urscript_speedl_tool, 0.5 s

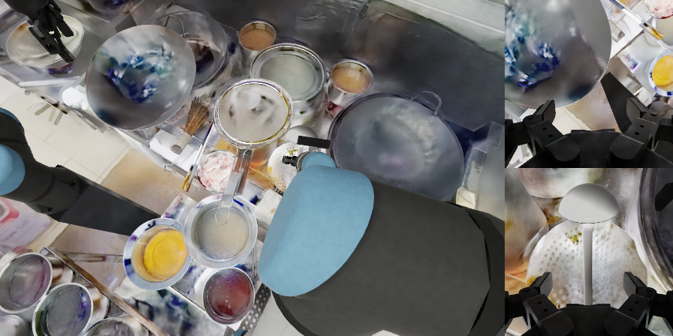R 178 765 327, 8 90 44, 98 0 -17, 85. L -454 430 496, 1 100 1, 31 1 -95, 85. Camera 929, 0 93 37, 100 0 0

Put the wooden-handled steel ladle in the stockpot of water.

speedl(in_tool([0.000, -0.001, 0.000, 0.00, 0.00, 0.00]), a=5) # right
rq_move(0) # right
speedl(in_tool([0.000, 0.000, 0.000, 0.00, 0.00, 0.00]), a=5) # left
rq_move(0) # left
